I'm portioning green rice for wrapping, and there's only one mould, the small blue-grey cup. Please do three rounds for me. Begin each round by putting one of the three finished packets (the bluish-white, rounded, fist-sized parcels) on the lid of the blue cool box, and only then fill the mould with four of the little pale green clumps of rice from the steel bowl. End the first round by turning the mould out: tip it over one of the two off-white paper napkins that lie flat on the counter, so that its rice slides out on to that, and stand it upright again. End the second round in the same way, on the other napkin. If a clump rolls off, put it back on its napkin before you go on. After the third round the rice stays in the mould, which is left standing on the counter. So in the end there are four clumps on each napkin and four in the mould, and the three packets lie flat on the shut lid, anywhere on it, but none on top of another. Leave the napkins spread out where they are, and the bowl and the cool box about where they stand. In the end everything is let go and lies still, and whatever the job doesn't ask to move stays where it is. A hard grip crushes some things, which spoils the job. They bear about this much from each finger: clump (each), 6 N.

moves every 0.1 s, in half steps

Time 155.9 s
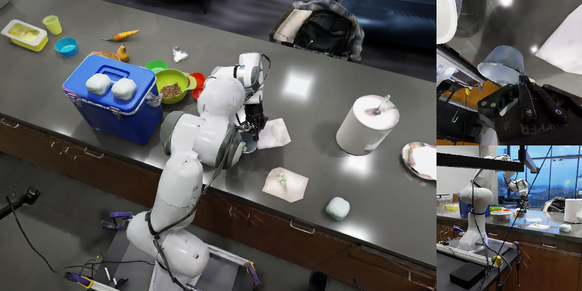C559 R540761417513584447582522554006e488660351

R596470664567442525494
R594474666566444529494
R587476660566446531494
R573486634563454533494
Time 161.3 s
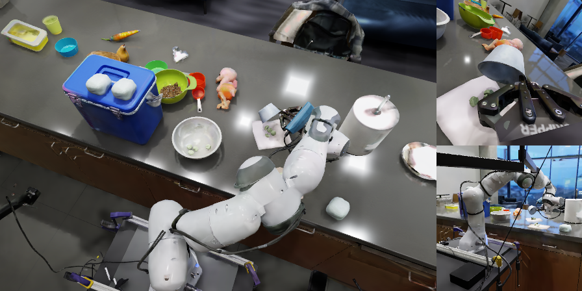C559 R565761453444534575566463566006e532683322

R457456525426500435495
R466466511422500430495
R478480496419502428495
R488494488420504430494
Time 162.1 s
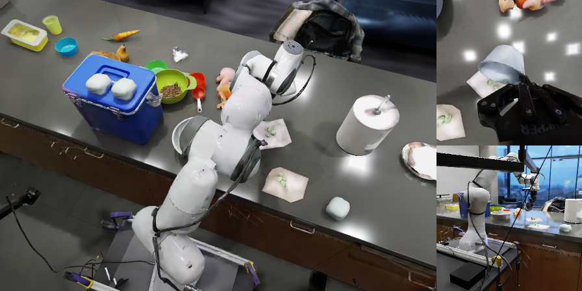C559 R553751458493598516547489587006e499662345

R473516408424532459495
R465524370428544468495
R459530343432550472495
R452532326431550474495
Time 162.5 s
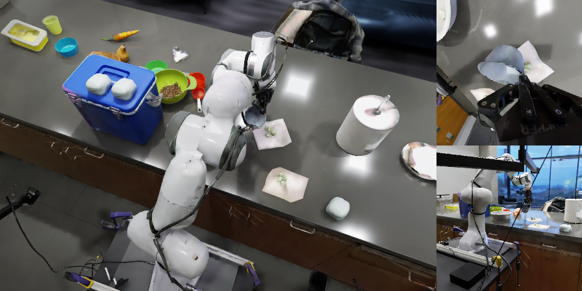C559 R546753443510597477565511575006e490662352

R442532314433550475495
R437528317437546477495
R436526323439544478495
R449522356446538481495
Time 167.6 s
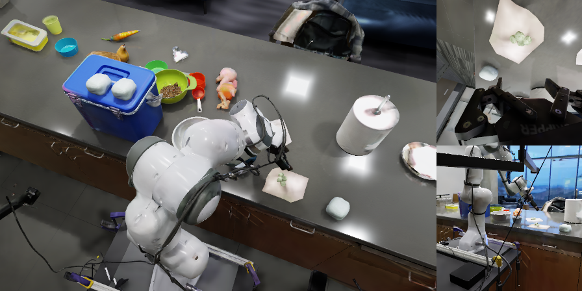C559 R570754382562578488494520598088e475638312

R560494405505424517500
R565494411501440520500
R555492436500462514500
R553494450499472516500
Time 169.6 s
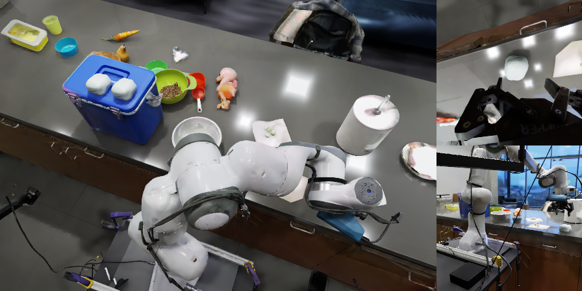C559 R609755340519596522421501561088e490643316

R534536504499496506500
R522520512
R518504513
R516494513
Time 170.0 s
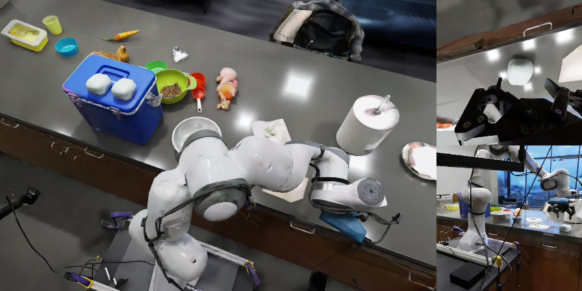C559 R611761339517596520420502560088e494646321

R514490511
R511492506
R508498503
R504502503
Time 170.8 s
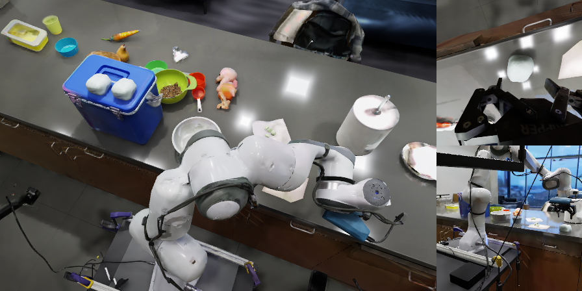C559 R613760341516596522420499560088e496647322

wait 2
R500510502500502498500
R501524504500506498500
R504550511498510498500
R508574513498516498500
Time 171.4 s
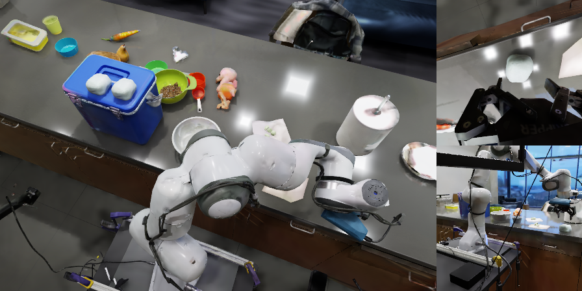C559 R613763343516596523421498562088e497648323

R512584512496512497500
R513586508494510497500
R517580505494506497500
R523572506497502495500
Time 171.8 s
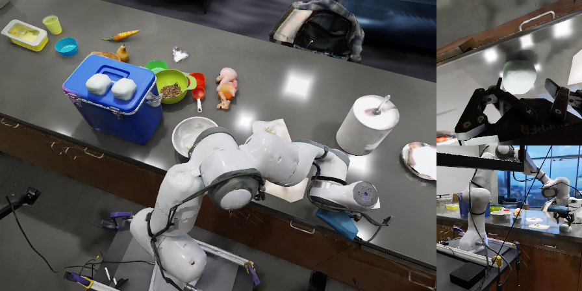C559 R613775345515596522424497565088e501653328

R526556504497500493500
R526544502497500493500
R520526499497500493500
R516512499497502493500
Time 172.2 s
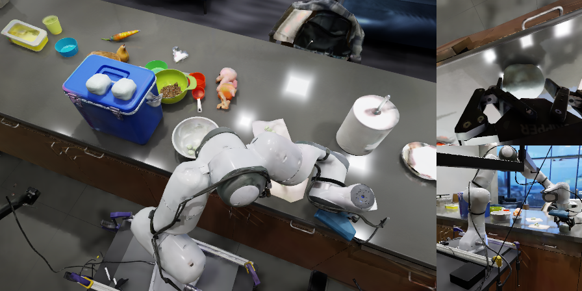C559 R615782346516596522424497565088e505657331

R515502496497502493500
R511498496
R511498496499500496460
R509498495499500496460
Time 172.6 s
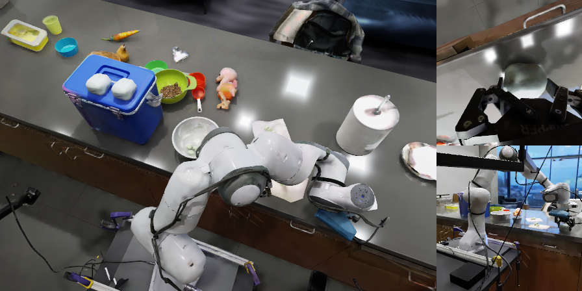C559 R616782346517596521424498565081e506657332

R507500497499500496460
R502500498498500498460
R500504500498500498460
R500504500498500498460
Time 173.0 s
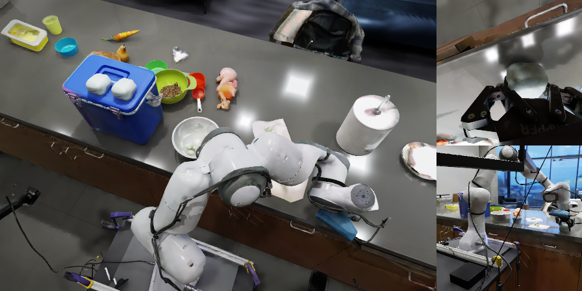C559 R616782346517596522424499566066e506657331

R500504500498500498460
R500504500498500498460
R500504500
R498504500
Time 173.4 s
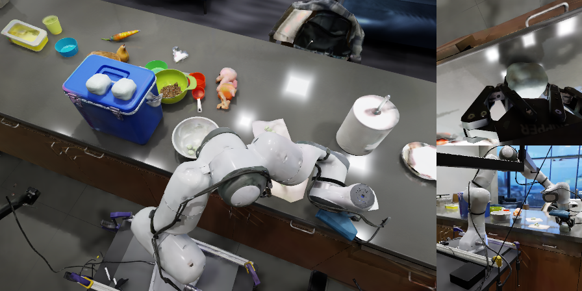C559 R617782346518596521424500566065e506657331

R496504499
R496504499
R496488499
R496470499
R492420501
R488372502
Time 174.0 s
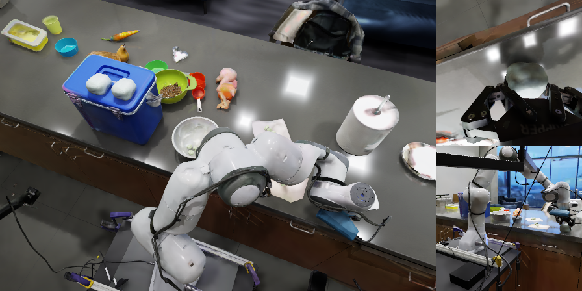C559 R618779346519596520424502565065e504656331

R448338520
R405326537505498505490
R349352554507496509490
R307384561508496512490
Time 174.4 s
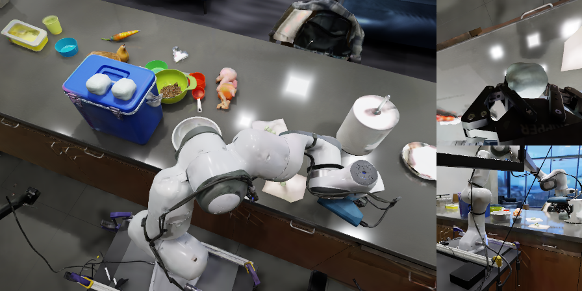C559 R612757352522596517423506564065e492646322

R285410564508496512490
R279422563509494510490
R281424561511494508490
R287422560511496506490
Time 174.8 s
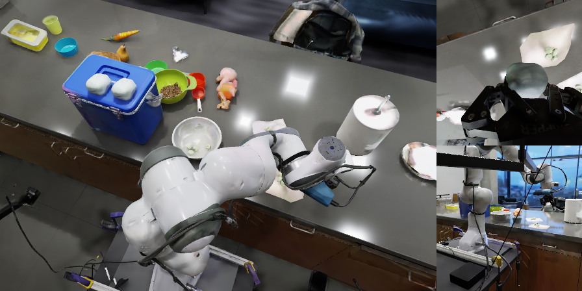C559 R585746364519596519421503561065e477637301

R292420555510496504490
R296422547505496505490
R301424538501496504490
R308428533
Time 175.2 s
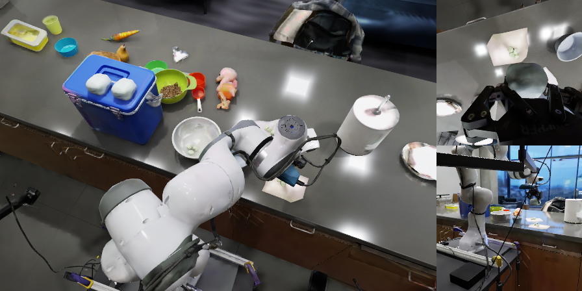C559 R556735378517596524418500557065e464637284

R315430530497498504490
R319432527
R323434527496500501490
R325434530496500501490
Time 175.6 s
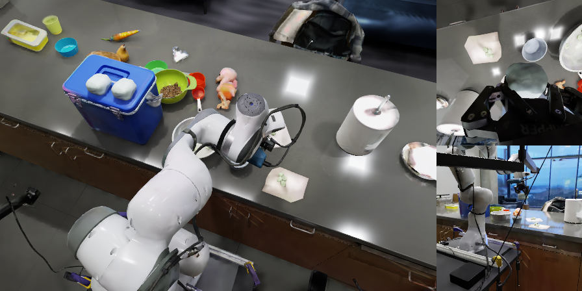C559 R530724388517596525416501554065e455640274

R326434532497498504490
R328434534
R330434535497500506490
R333430539495500505490
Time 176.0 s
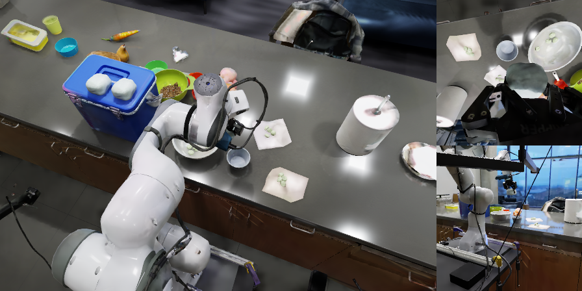C559 R503715398516595526414501550065e451642269

R337426542495500505490
R338424546495500505490
R342424549493502505490
R343426553493502505490
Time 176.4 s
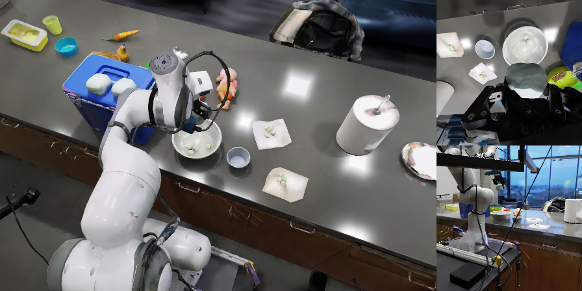C559 R477705407515595528412500547065e450642270

R345430557491502505490
R346434562491500505490
R345438566489500504490
R345442568489500506490
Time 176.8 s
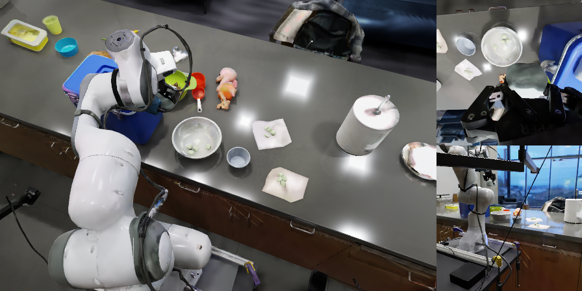C559 R450696417514595529410500543065e450639278

R343448569489500506490
R344452571489502504490
R344458573489502502490
R348462576492504501490
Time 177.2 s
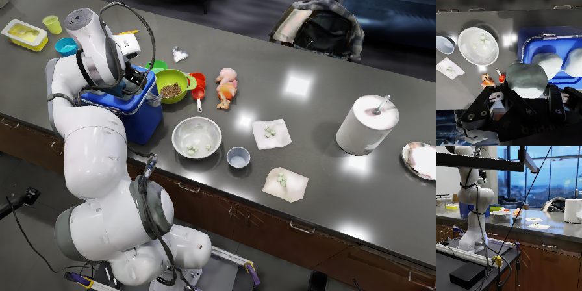C559 R423690427510595529408498538065e450637293

R351468581492504499490
R352472583492506499490
R352478587492506497490
R349486591492506499490
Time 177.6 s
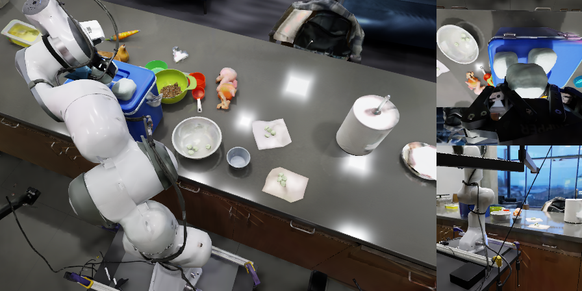C559 R399688436509595529407498536065e451637312

R350494595492506499490
R350502597492506499490
R372512588492506499490
R390520579492508501490
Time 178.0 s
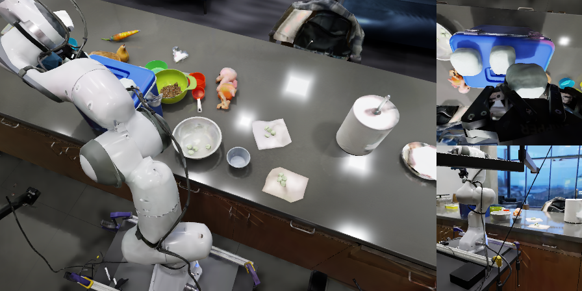C559 R371688448508595529405498531065e444649340

R431532562492510499490
R462546544494512497490
R491558527497514495490
R510562514499512492490
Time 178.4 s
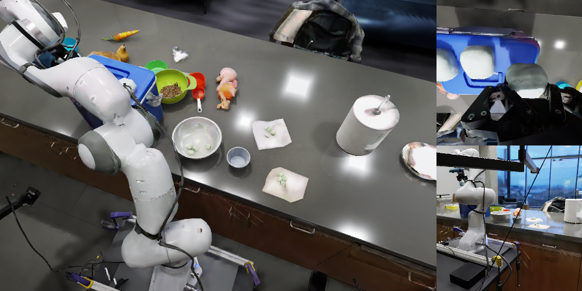C559 R361697454505597525405497531065e436660351

R519562509501512492490
R522568504504510490490
R525564498504510490490
R527558494504510490490
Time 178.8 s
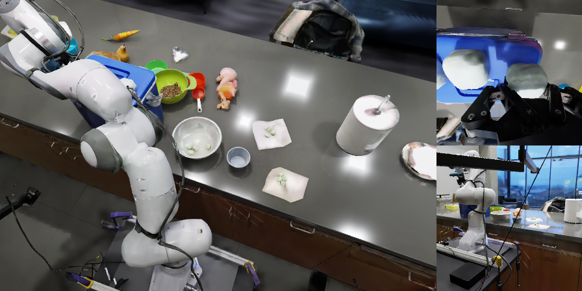C559 R360705456504597524405496532065e437661352

R532536493504510490490
R532516491504510488490
R534502489504508488490
R532494489504508488490
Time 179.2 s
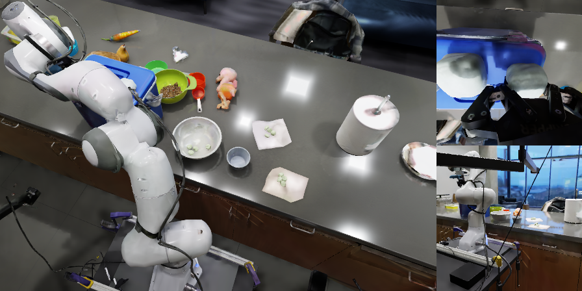C559 R360710456505597524405496532065e438661353

R532494491504508488490
R532494491504508490490
R530496491504508490490
R522496491503506492490
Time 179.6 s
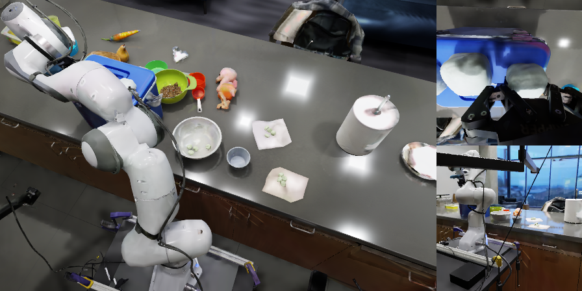C559 R363710456508596525406498535065e439659351

R513498494501504494490
R505500497
hold
hold
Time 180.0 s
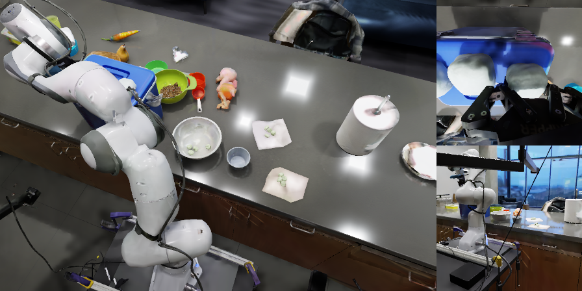C559 R364709455510596526407500536065e439658350

hold
hold
hold
R497500504
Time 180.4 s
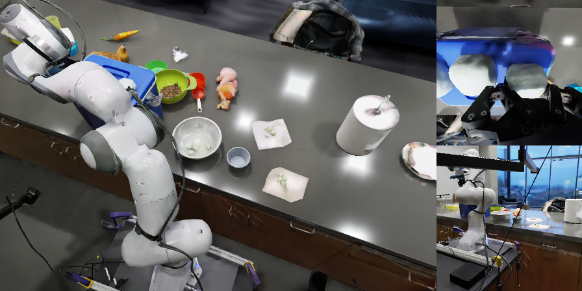C559 R364710454511596526407501536065e439658350

R497500504
R495500503
R495500503500500502521
R495500503500500502521
R495500503500500502521
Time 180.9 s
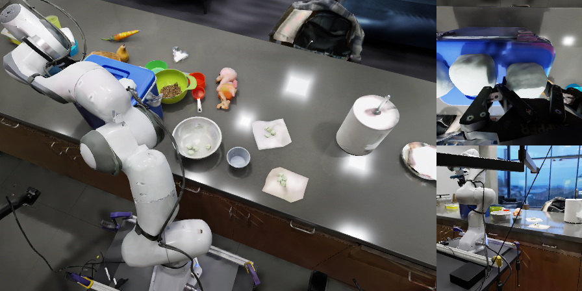C559 R364709455511596526407501536076e439658350

R495500503500500502515
R496504501500498502506
R496508499
R496510499
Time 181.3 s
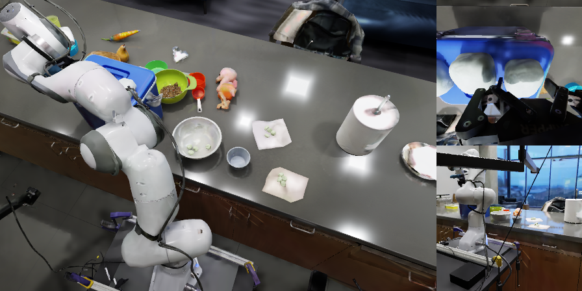C559 R364709455510596526407500536086e439658350

R498508500
R498504500
hold
hold
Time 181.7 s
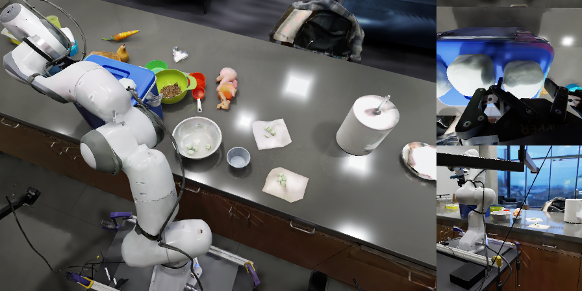C559 R364710455510596525407500536086e439659350

hold
R500482498
R499468494
R495432483
R494402473
R507390459
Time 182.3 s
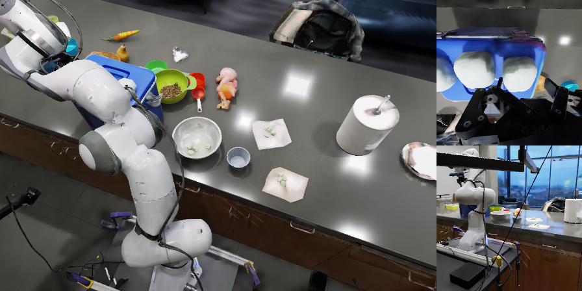C559 R362701454509596527407498536086e438658349

R516390450
R542422444496510497460
R563452439492520501460
R602476424489532502460
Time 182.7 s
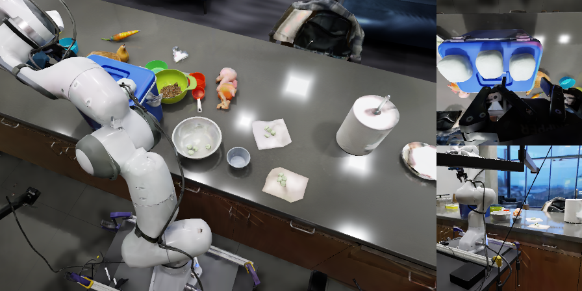C559 R366689448508596526408498539069e439654344

R639492407489540502460
R670498390490548500469
R684500379494552501479
R693510376496556501489
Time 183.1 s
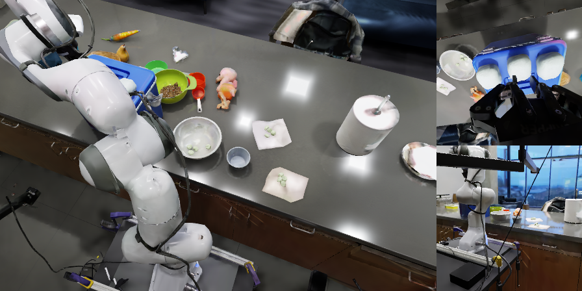C559 R386686436510598516418499557033e449644330

R697520377496558501500
R698536385498560502500
R694548392497560504500
R688566405499560506500
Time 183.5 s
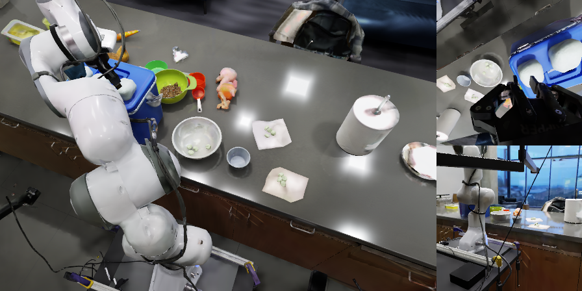C559 R411689424513599510433502574032e453637310

R680580414499560508500
R670596429500560510500
R662608440502558512500
R649620456504556513500
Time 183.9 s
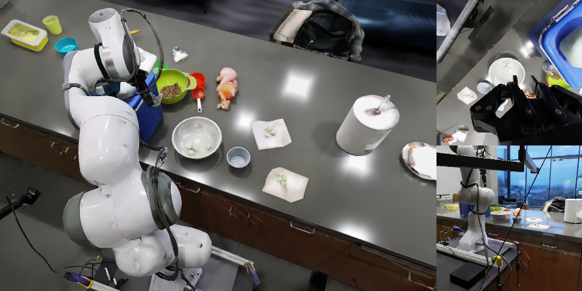C559 R441703416512599503459503591032e454636296

R641628467504556513500
R629636479504554513500
R619642489504552513500
R611644500504550513500
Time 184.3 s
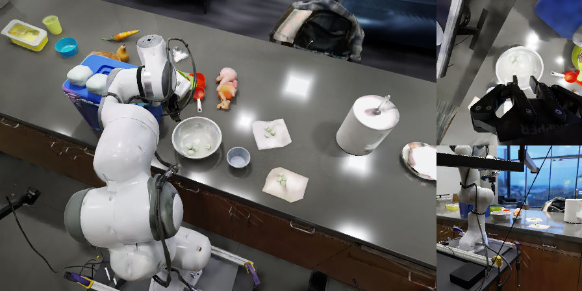C559 R463724414509600500483501599032e455636295

R606648507504550515500
R601646515504550515500
R598644518502550514500
R580632517502544512500
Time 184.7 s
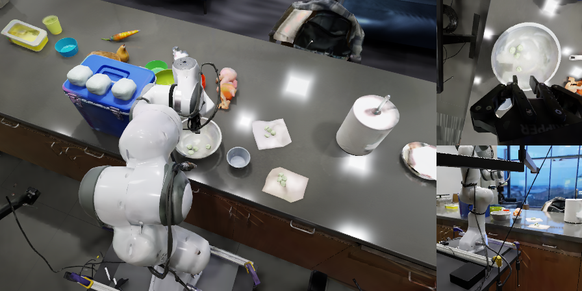C559 R480746415504600500505500600032e459636305

R562620516502538511500
R540618513501526508500
R527618509501518504500
R515596505502512502500
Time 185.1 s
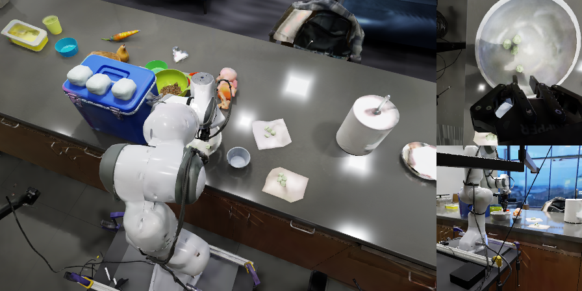C559 R486762417500600499515501599032e465638316

R510574502502508500500
R510540500502506498500
R511514498502506498500
R511500496502506498500
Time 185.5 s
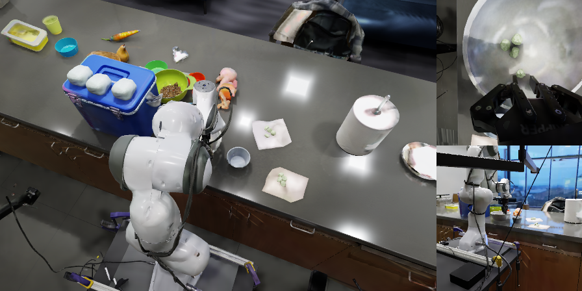C559 R486772418499600499516501599032e468640323

R511494496503506496500
R511494496503506496500
R511494496503506496500
R509494493
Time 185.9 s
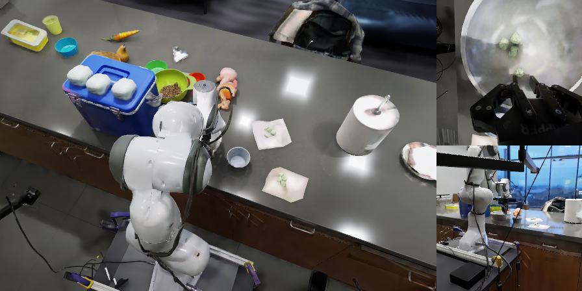C559 R487772418499600500518500598032e468639322

R505496493
R503496492
R499496494
R499496496
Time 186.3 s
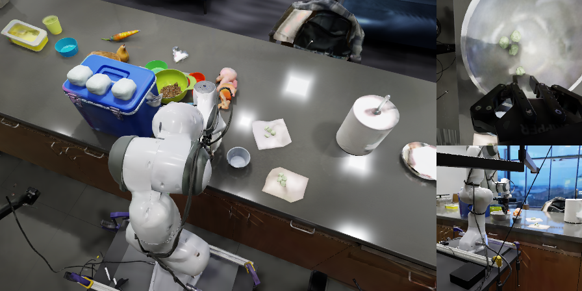C559 R488771418500600500519500598032e467639322

R498498498
hold
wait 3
R493512503
R489522506
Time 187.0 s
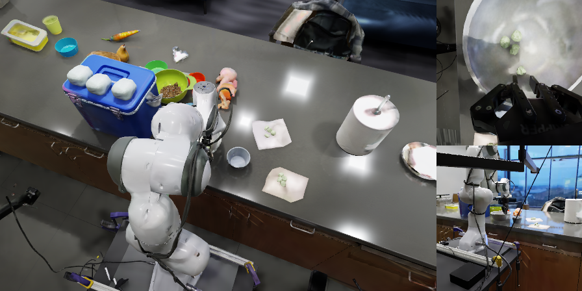C559 R487771417501600500519499598032e467639321

R488536508
R488548512
R492554513
R494554511
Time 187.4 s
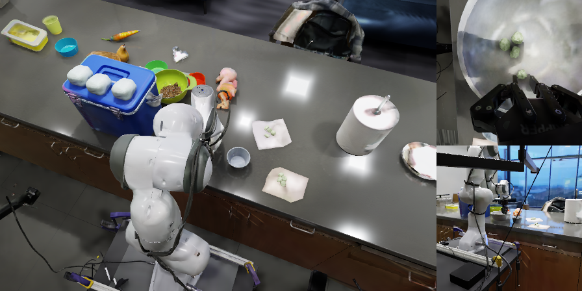C559 R486775417501600501519499598032e468640323

R496548510
R498542510
R499534508
R501528506
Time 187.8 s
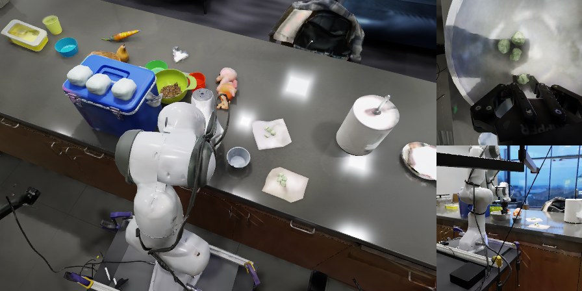C559 R486780418501600501518499598032e469641327

R501522504
R503518505
R503514505
R503512505
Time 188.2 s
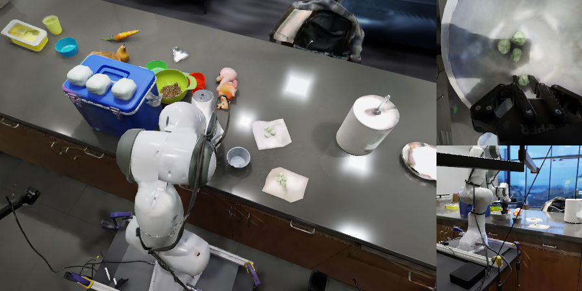C559 R486782418501600501518499598032e470642328

R503512505
R503512505
R503510505498500502491
R501508506498500502491
R501504506500500502492
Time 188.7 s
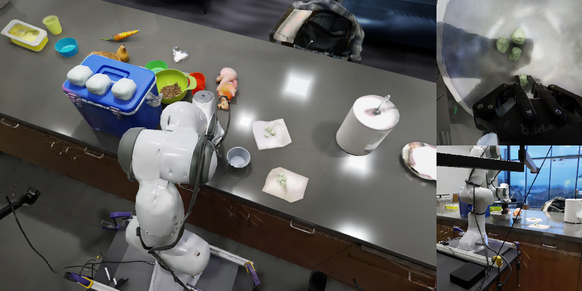C559 R486783418500600500519500598023e470642329

R499502506
R499500506
R499500504
hold
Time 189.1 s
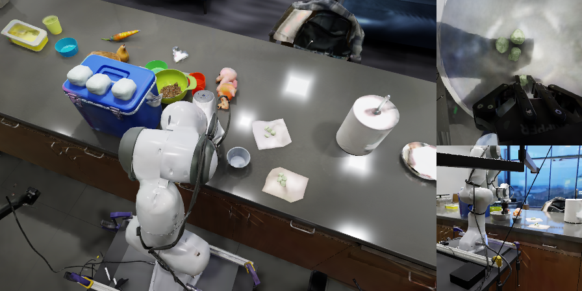C559 R486783418500600500519500598023e471642329

hold
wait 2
R498488500
R498478500
R498442498
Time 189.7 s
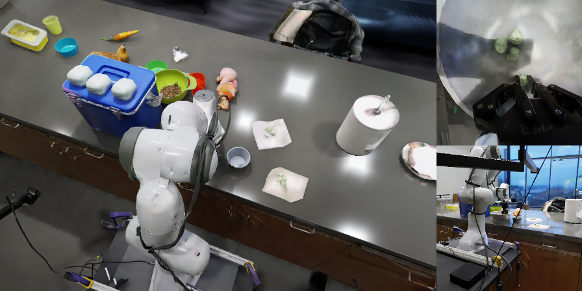C559 R487783419500600501519499598023e470642329

R499408496
R507366485
R516334476
R555356448
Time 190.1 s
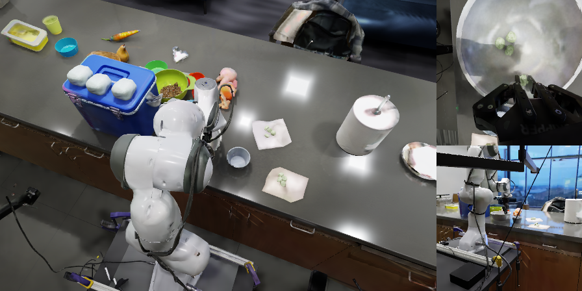C559 R489767420500600500519500598023e468639322

R594390424
R630442400
R650482387
R627524395
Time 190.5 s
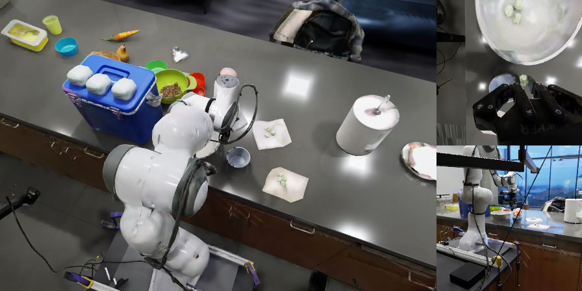C559 R509758409500600500519500598023e467637312

R598552411
R550556443
R517556470
R500538488
